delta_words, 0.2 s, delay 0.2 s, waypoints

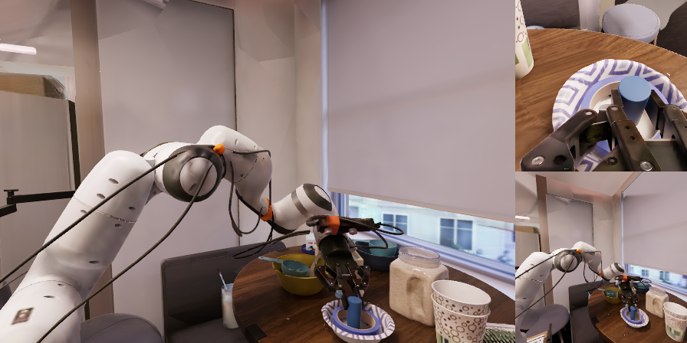R 210 330 572, 3 53 -85, -100 -3 -5, 28. Camera 392, 0 6 100, 100 1 0

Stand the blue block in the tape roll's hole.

R right 4 down 9 near 1 tipaway 1 tipright 1 close 28
